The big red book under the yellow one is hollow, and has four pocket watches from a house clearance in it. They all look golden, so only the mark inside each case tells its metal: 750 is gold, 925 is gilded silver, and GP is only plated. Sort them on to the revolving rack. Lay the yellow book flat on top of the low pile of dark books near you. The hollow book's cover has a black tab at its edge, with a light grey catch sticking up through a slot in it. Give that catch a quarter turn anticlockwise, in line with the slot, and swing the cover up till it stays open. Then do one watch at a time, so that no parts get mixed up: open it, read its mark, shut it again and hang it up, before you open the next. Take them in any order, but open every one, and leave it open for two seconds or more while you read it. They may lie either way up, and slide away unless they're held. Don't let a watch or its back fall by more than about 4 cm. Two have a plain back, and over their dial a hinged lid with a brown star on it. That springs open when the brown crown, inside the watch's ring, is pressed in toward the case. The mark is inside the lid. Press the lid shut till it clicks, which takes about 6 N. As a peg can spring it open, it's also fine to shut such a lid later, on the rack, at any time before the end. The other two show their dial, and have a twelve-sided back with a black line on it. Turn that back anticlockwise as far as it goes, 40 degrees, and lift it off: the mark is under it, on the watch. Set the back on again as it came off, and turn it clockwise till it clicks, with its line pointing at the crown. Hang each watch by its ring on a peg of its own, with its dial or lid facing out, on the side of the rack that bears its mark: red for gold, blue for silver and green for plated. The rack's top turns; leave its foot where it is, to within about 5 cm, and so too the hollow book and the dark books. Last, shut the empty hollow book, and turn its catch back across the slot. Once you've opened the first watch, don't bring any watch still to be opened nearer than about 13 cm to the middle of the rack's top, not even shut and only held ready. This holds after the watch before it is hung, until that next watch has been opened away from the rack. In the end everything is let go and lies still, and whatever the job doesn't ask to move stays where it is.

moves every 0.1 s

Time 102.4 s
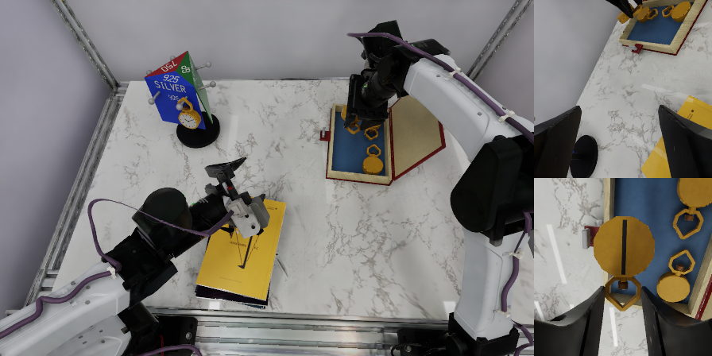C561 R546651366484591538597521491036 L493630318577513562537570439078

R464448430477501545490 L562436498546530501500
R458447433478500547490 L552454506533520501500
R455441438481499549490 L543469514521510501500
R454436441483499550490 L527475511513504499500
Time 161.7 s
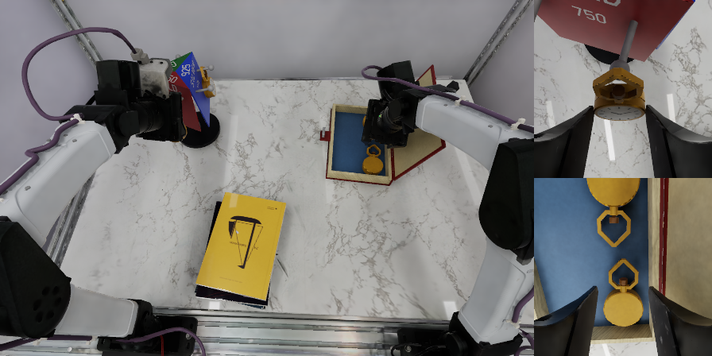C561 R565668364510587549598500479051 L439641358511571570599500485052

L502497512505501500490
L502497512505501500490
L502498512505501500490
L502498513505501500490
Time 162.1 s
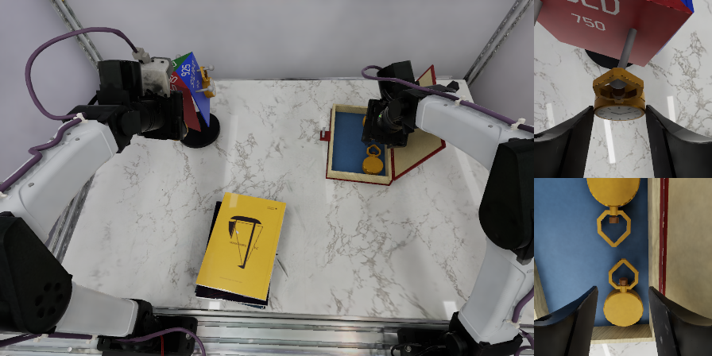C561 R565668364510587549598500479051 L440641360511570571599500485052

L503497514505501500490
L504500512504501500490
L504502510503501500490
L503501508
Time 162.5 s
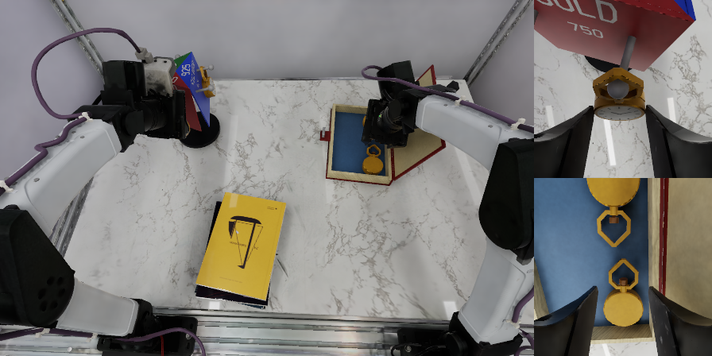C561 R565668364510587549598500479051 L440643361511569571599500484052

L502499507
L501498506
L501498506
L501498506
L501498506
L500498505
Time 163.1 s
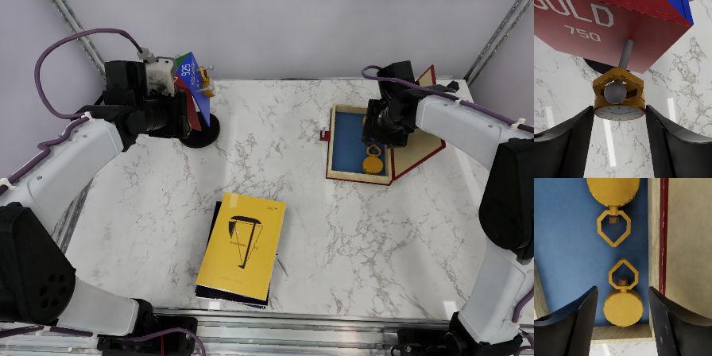C561 R565668364510587549598500479051 L441643362512569572599500484052

L500497504
L500497503
L500497502
L500497501
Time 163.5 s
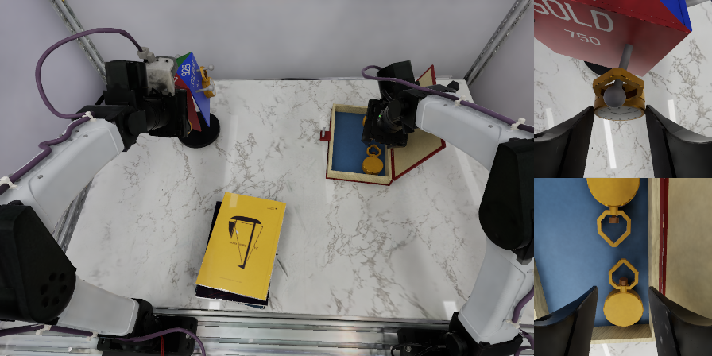C561 R565668364510587549598500479051 L441643363512568572599500484052

L499498501
hold
hold
hold
L500499500500500500515
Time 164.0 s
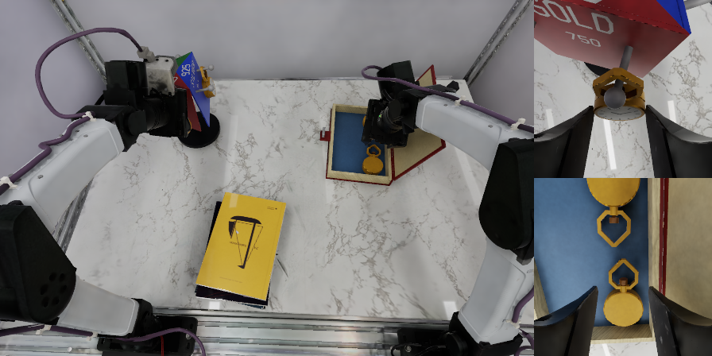C561 R565668364510587549598500479051 L441643363512568573599500484052

L500499500500500500515
L500499500500500500514
L500501498
L499503496
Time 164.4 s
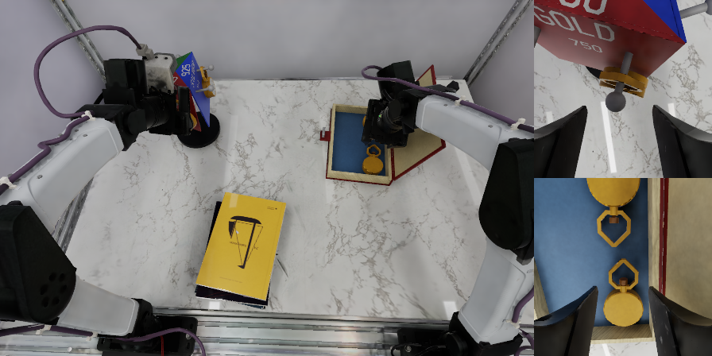C561 R565668364510587549598500479051 L441641364512566574599501484066

L499504496
L500503496
L498503487496500500500
L497503478494501500500
L495499475494501500500
L494493475496501500500
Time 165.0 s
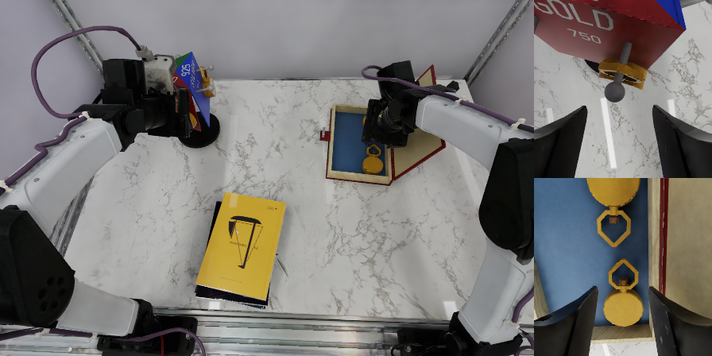C561 R565668364510587549598500479051 L441641362512568572599501484066

L494484469496500500500
L495480463495500500500
L496478464497501500500
L497476470501501500500
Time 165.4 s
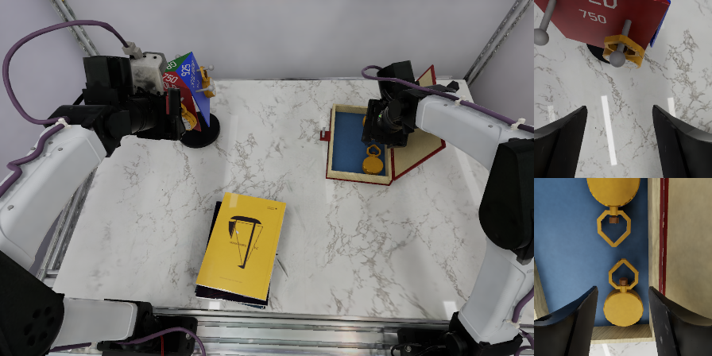C561 R565668364510587549598500479051 L440633354511568573599501484066

L497485480
L498495487
L498506491497501500500
L498511492495500500500
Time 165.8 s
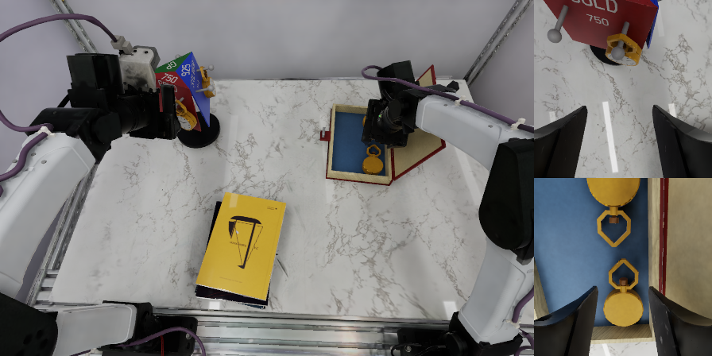C561 R565668364510587549598500479051 L439628352511564576599502484066

L498510492495500500500
L498510493496500500500
L498509494496500499500
L499507495
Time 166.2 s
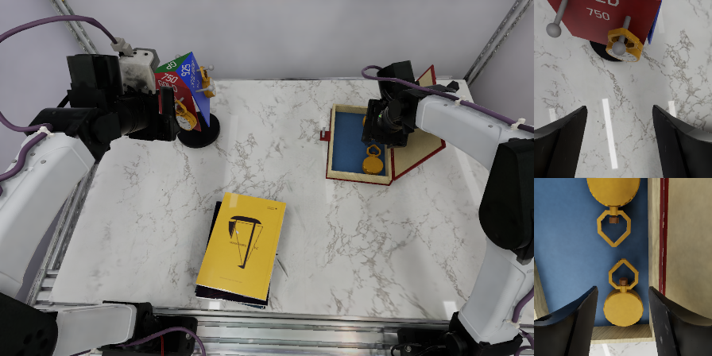C561 R565668364510587549598500479051 L439629351511566574599501484066

L500507496
L501506497
L501505498
L501503499
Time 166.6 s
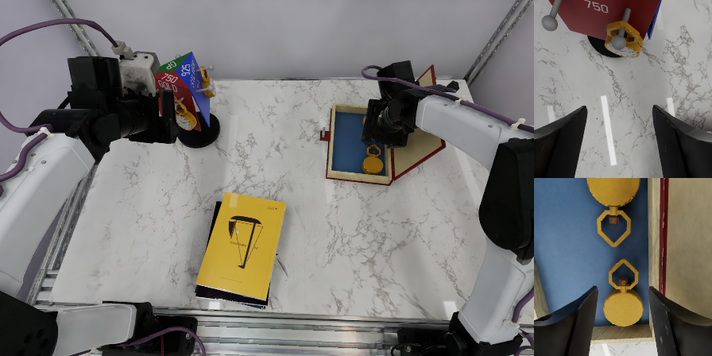C561 R565668364510587549598500479051 L439630350512567573599500484066

hold
hold
hold
R499504501 L504505487501504500500
R499508502501500500500 L507510473501507500500
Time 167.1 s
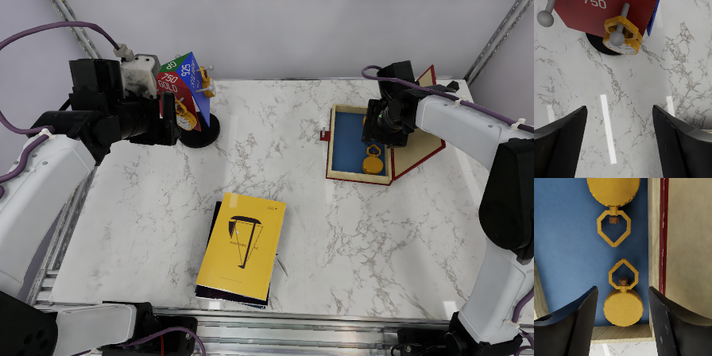C561 R565668364510587549598500479051 L439633348513569571598500483066

R499512503 L511513462502510500500
R499512503 L509500475506508499500
R500517500 L510497477507508499500
R500522497 L510500477507509499500
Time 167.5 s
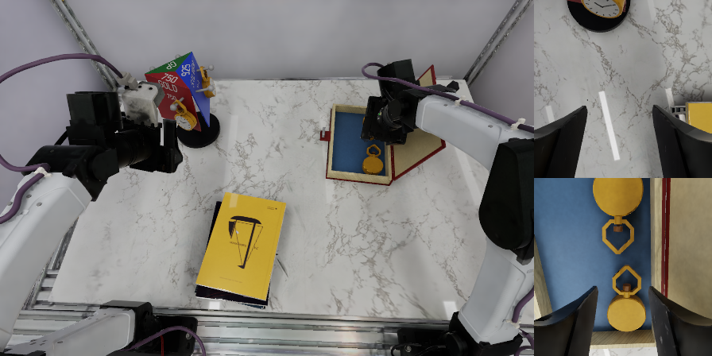C561 R565667366510585552598502479051 L441637337518569570597499476066

R500526496 L510508470505509500500
R501526495 L509503477505508500500
R501525494497500499500 L508500482505507500500
R501522494497500499500 L507501486504506500500
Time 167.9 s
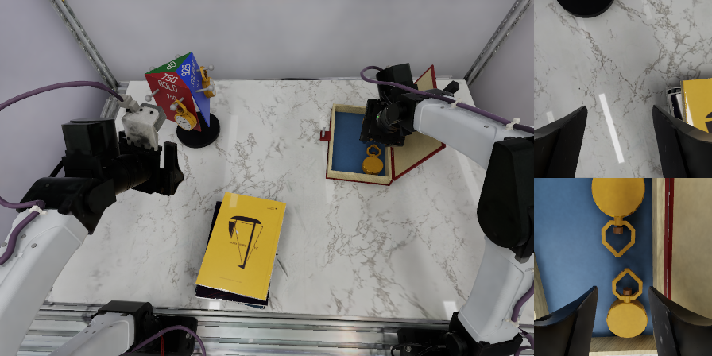C561 R565670366510585552598502479051 L442640328523567571595500470066

R501521493497500499500 L507505484503506500500
R501518495 L506504485503505500500
R501518494497500499500 L506501488503505500500
R501518494497500499500 L506501491503504500500
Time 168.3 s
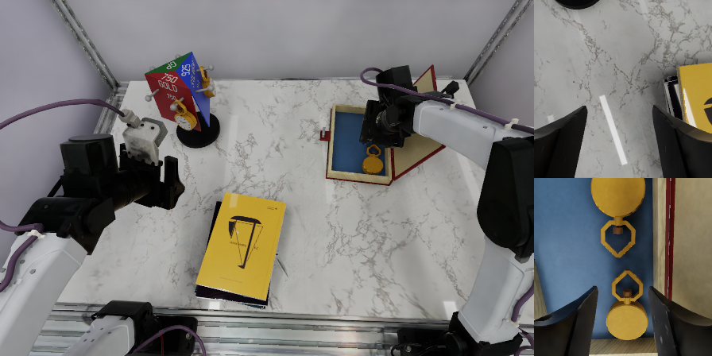C561 R565670367510585553598502479051 L443642323525566571594500467066

R501519493496500499500 L505502492502504500500
R501519493496500499500 L505503492501504500500
R501518493496500499500 L505501494501503500500
R501521492496500499500 L504500497
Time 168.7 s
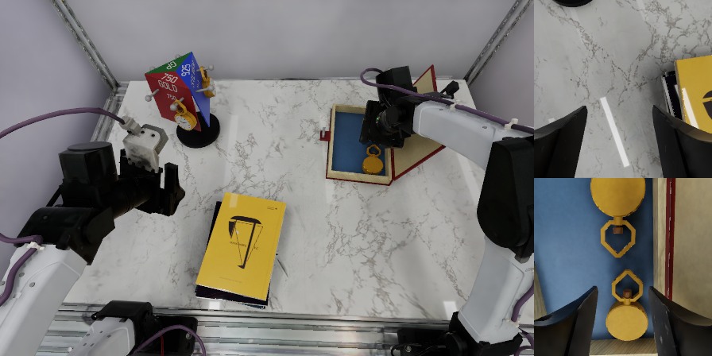C561 R565670367510585553598502479051 L443642320526565571594501465066

R501524492495500499500 L504500498
R501524492495500499500 L504500499
R501522492495500499500 L504500499
R501519493496500499500 L504500499
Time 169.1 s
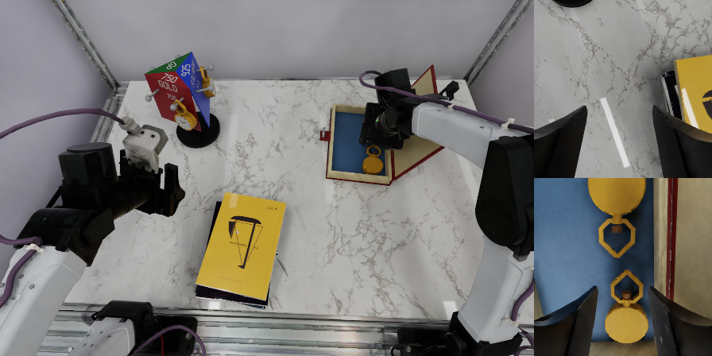C561 R565672366510585552598502479051 L443642320526565572594501465066

R501517493496500499500 L503500499
R501517493496500499500 L502500499
R501517493496500499500
R501516493497500499500
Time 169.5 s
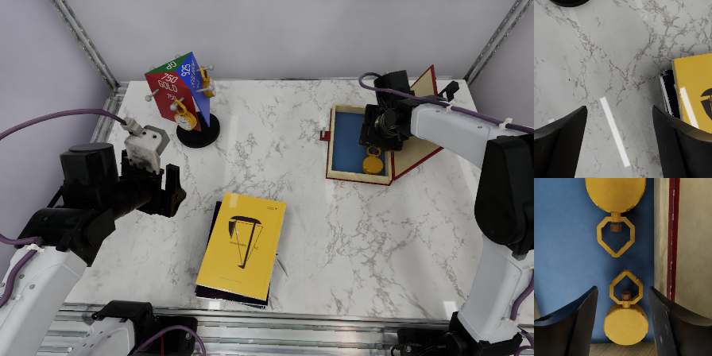C561 R565674365510586550598501479051 L444642320527565571593501464066

R501512495
R500505498
R499498502
R500497502
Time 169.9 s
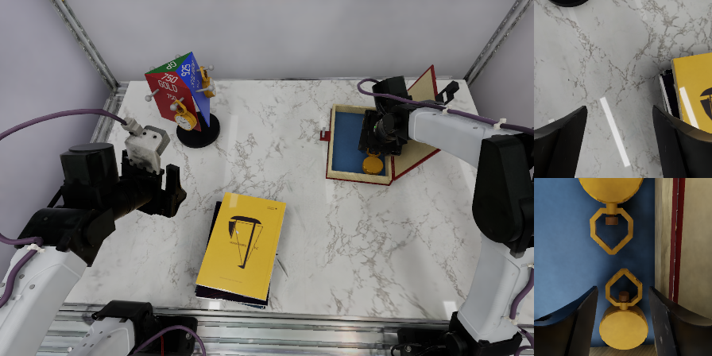C561 R565677364510587549598500479051 L444642320527565571593501464066

R500498501
R500498501
hold
R500498500
R500498500
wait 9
R500499500500500500473
R500499500500500500473
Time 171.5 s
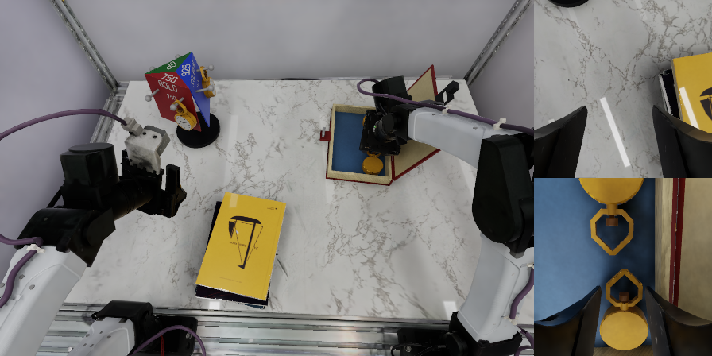C561 R565677364510586549598500479040 L444642320527565571593501463066

R500499500500500500480
R500499500500500500489
R500499500500500500488
R500499500500500500488
R500488502 L523483506498502484506
R499477503501500501490 L547467512497503468506
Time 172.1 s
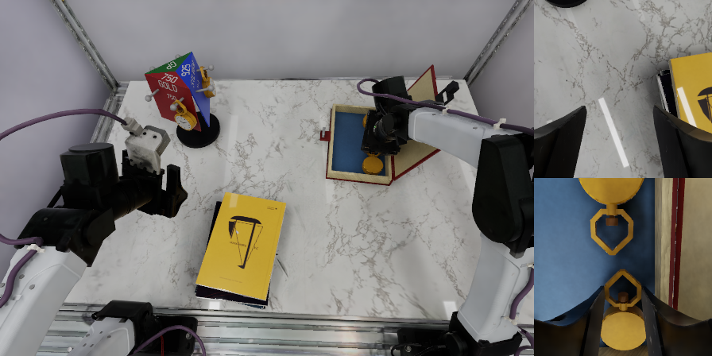C561 R565677364511587549598500479036 L446642320531564570593496463069

R500467501500500501490 L564459514493504456506
R499457501 L572455515492504450500
R499449502 L571466508487503449500
R498445501 L570474501484503449500
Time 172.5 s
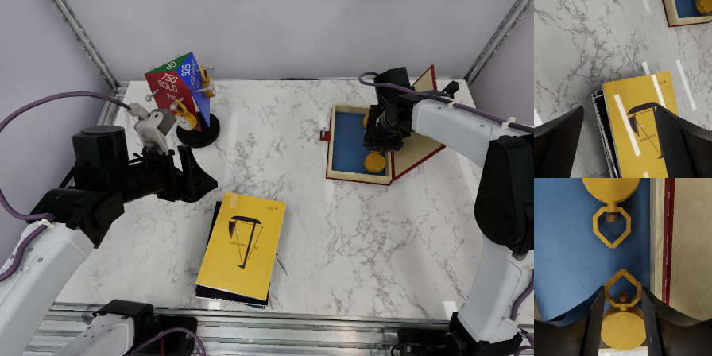C561 R565670364511588547598499479036 L465635322558554561581455462073

R495438500503501502490 L569474500483503449500
R492433498503501502490 L568477500482503450500
R484437491500497511490 L566472503483501450505
R477443484498494520490 L565463507485500449505
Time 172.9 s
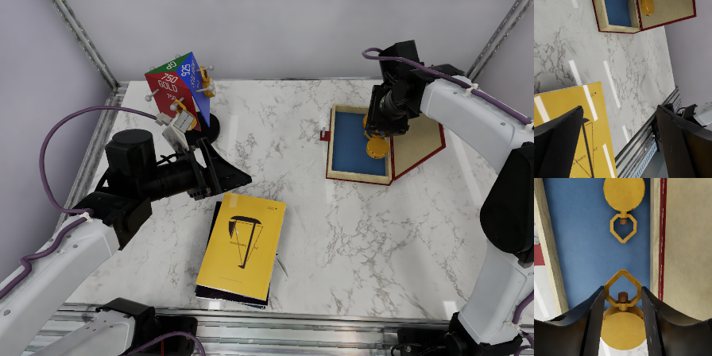C561 R562655365507587549598503481036 L485634319579535550552419474076

R467456477497489531490 L562458513488497451506
R456465475497485539490 L559454519490495452500
R450465476498482544490 L553456522496496464500
R446465474498481547490 L546460523501497474500
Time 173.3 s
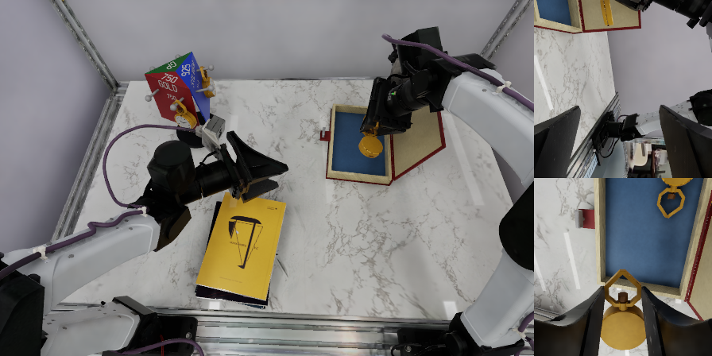C561 R552647358476586546595531492036 L504631321588514545521403489080

R442461475499479549490 L527465520505497483500
R440456476500478550490 L514465519507496488500
R438452473500477550490 L503467516508495491500
R437449469499476551490 L501473513507495493500
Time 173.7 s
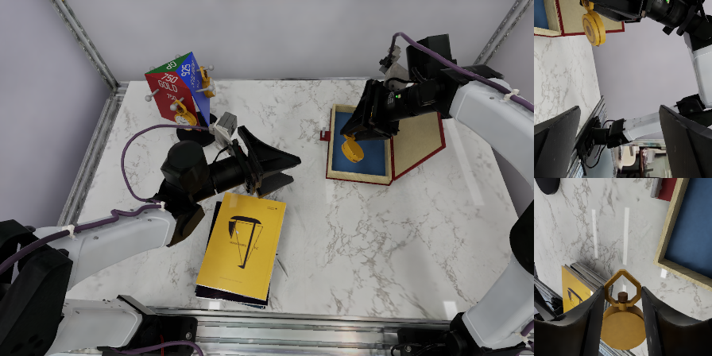C561 R538641352437569536575566504036 L509627322590506544512401489080

R439448466498475551490 L501478512505496495500
R442446464498475551490 L501480511505496495500
R445447463496475551490 L501483510504497496500
R447448462495474550490 L500489507503498498500
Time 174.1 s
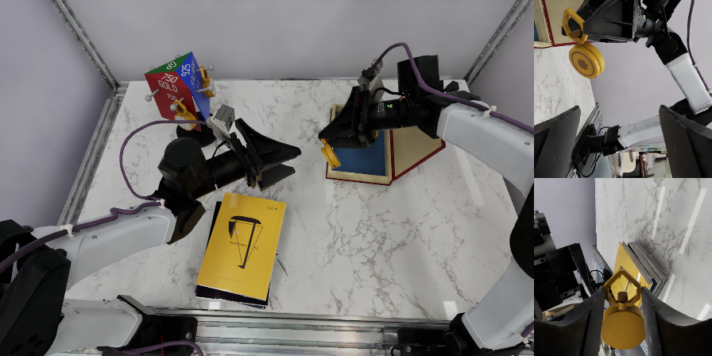C561 R522635344410538521541591508036 L509622324588501547509402485080

R452444470500476549490 L500497504
R458440480506479548490 L500502502
R471451487508484538490 L499504500
R481467488506486529490 L499504500
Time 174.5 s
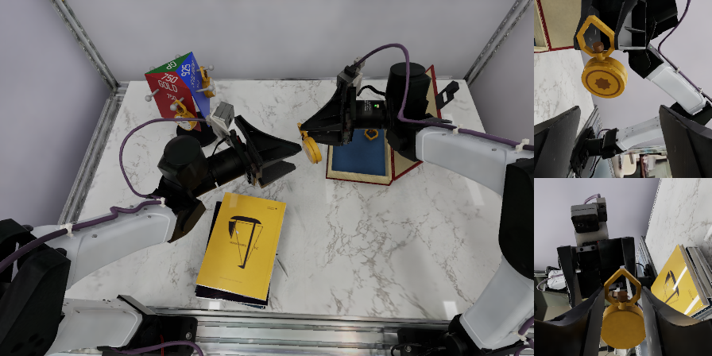C561 R512624342401510513511599512036 L509621325588500547508402484080

R488479485503488521490 L499503500
R493485483502490514490 L499503500
R499487485503492509490 L499503500
R502491490503494505490 L499503500
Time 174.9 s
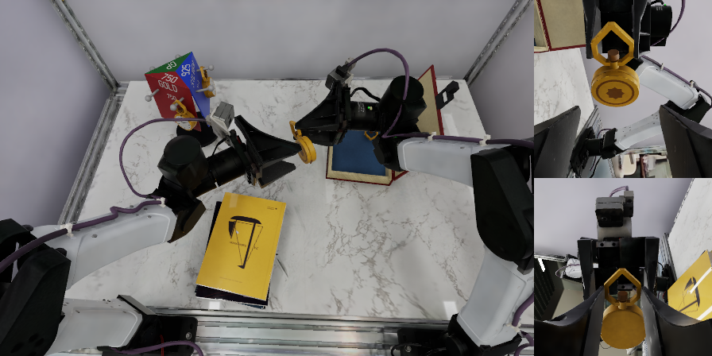C561 R508620340400493506494599514036 L509621325588500547508402484080

R503497494501496502490 L499503500
R502503496500497500490 L499503500
R502506497499497500490 L499503500
R502506498 L499503500
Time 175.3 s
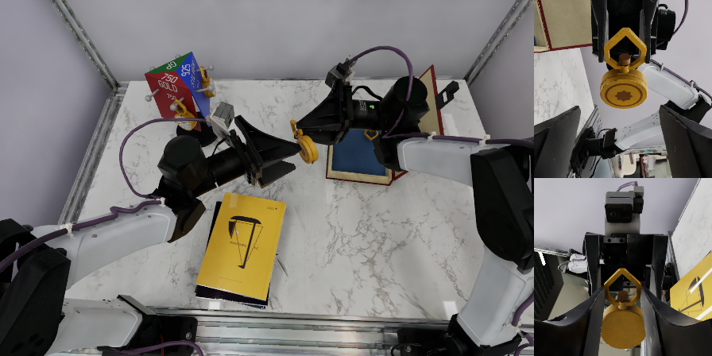C561 R509618338400491503491598517036 L509621325588500547508402484080

R501506499 L499502500
R501505500
R501502501
hold
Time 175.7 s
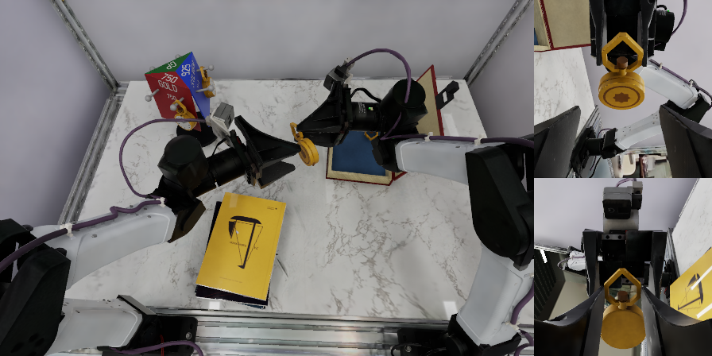C561 R509619338400491501491598516036 L509622325588501547509402485080

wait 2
L504498502502500500500
L507496504503500500500
L507496504503500500500
L510495505
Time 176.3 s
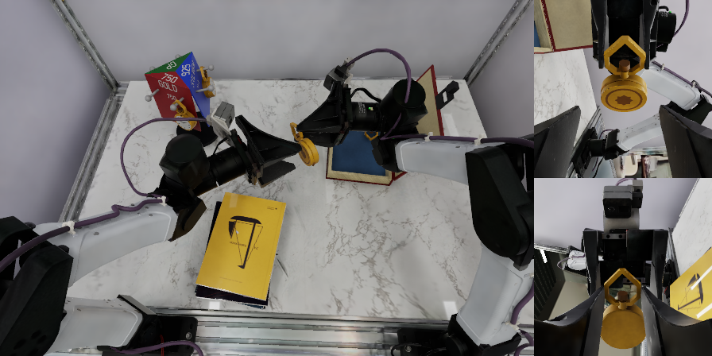C561 R509619338400491501491598516036 L509622326588501548510402484080

L512495504
L513495502
L513495502
L512495502
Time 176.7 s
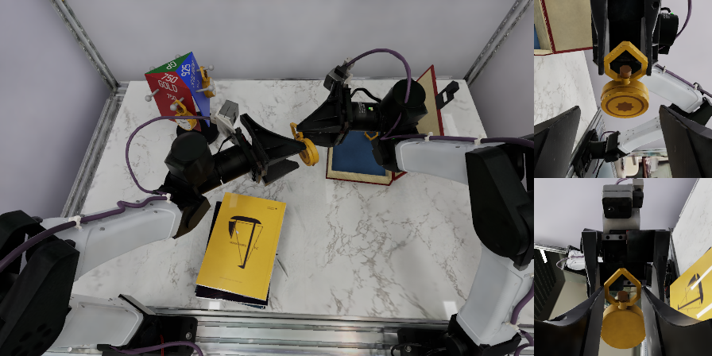C561 R509619338400491501491598516036 L511623327588501548510402484080

L512495502
L512496502
L510496500
L508494500
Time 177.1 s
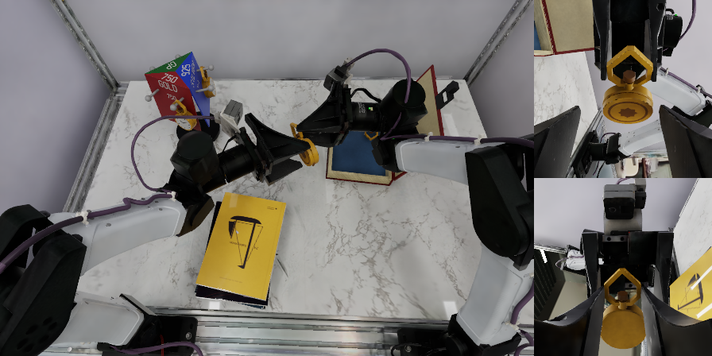C561 R509619338400491501491598516036 L513624328588502548511402485080

L506492500502501498500
L506492500503501498500
L506492499503501498500
L505493499502501498500
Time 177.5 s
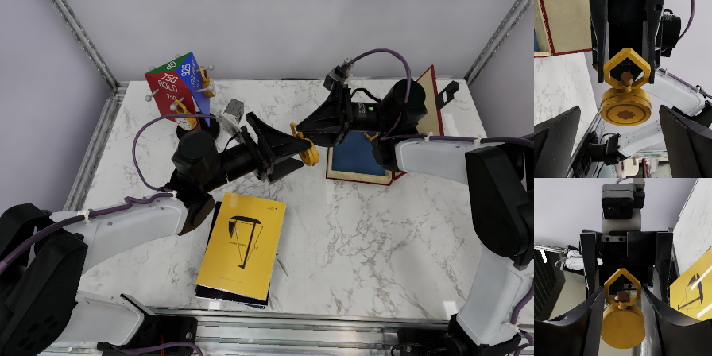C561 R509619338400491501491598516036 L514623328588501547510402484080

L503494499
L501495500
L501497500
hold
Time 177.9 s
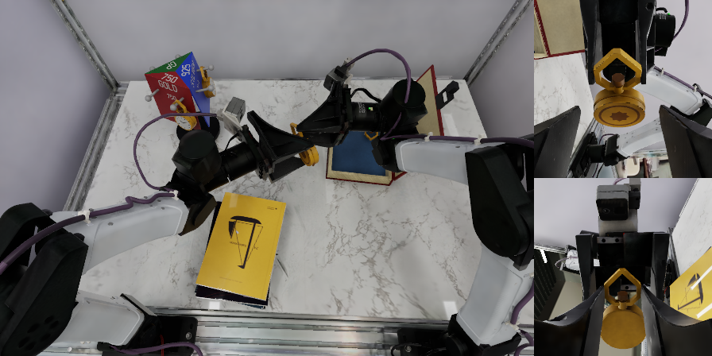C561 R509619338400491501491598516036 L515621328588499547509402482080

hold
hold
hold
L500501500499500500460
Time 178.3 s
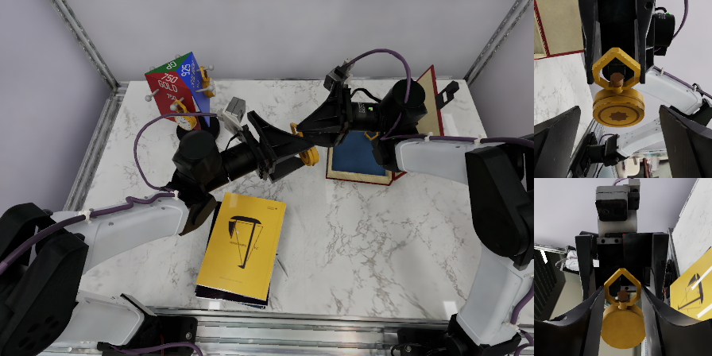C561 R509619338400491501491598516036 L515621328588499547509402482075

L500501500499500500460
L500501500499500500469
L500500500500500500487
L500500500500500500487
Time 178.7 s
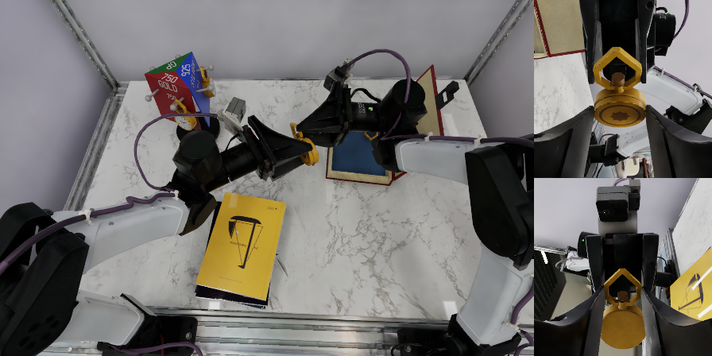C561 R509619338400491501491598515036 L515622328588500547509402482051

L500500500500500500487
R500499500500500500522
R500499500500500500522
R500499500500500500519
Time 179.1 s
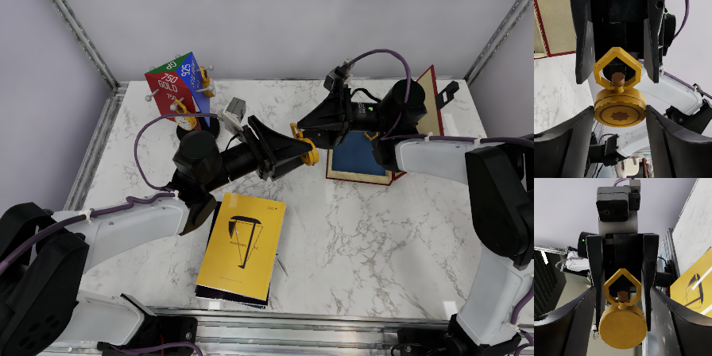C561 R509619338400491501491598515056 L515622328588500547509402483051

hold
R513493508503500500500
R527487516506500500500
R530492526505503498500
